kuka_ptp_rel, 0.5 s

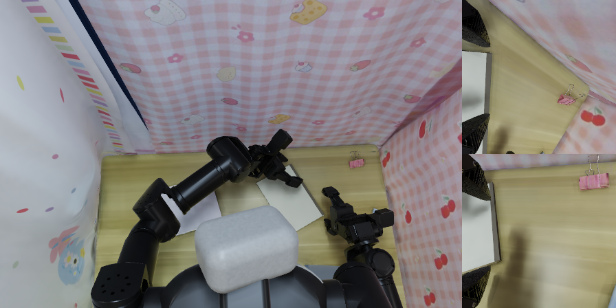R joints 41 -25 -12 -130 -122 2 -54, 292 -293 44, 48 18 -86, -86 -8 -50, 92. L joints -47 3 -63 -68 46 51 -14, 417 -214 39, 6 -70 -72, -85 -41 32, 92. Camera 51 11 1298, 33 0 -94, -4 -100 -1

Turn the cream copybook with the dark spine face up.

R: PTP_REL {A1 -0.80, A2 0.60, A3 1.51, A4 1.34, A5 0.82, A6 -0.35, A7 0.96}
L: PTP_REL {A1 -0.12, A2 -0.31, A3 -1.45, A4 1.21, A5 -1.07, A6 -0.95, A7 -0.85}
